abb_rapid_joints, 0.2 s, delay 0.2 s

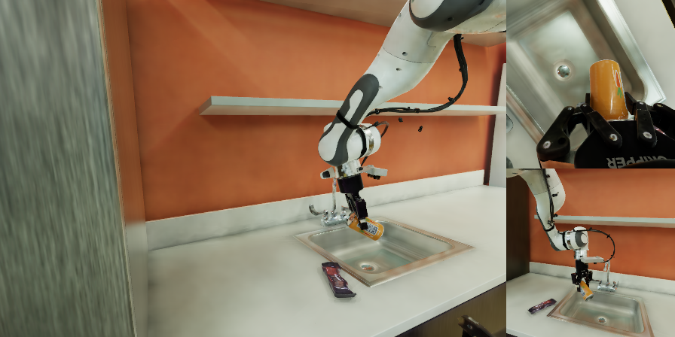R joints -4 22 -7 -117 -12 129 -65, 539 -144 94, -18 -18 -97, -87 49 7, 57. Camera -54 463 398, 92 -36 -14, -37 -93 -3
MoveAbsJ [-4.2,21.7,-6.9,-116.6,-12.3,129.2,-65.4], vmax, fine, tool0;
g_MoveTo 57.0;

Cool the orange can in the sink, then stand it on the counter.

MoveAbsJ [-0.8,33.3,-12.7,-108.2,-22.5,126.2,-54.6], vmax, fine, tool0;
g_MoveTo 16.2;
